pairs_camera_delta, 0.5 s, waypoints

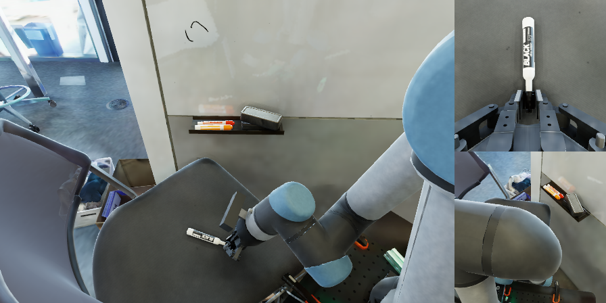R 9 247 697, -41 54 73, 35 -65 68, 17. Camera 648, 0 -73 -68

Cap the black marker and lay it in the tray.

position x=-2 y=-1 z=+0 rotation rx=+0.8 ry=-1.4 rz=+1.6 grip=-16
